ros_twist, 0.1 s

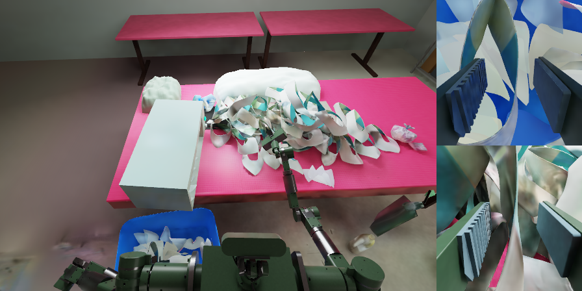R 874 -257 144, 94 -12 -33, 14 -74 66, 38. L 156 450 -170, 55 26 -80, 24 -96 -15, 40. Camera -101 76 1132, 65 2 -76, 2 -100 -1

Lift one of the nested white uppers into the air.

right_twist: {linear: {x: 0.045, y: 0.001, z: -0.011}, angular: {x: 0.00, y: 0.00, z: 0.00}}
right_gripper: {position: 0.036}
left_twist: {linear: {x: 0.000, y: 0.000, z: 0.000}, angular: {x: 0.00, y: 0.00, z: 0.00}}
left_gripper: {position: 0.040}
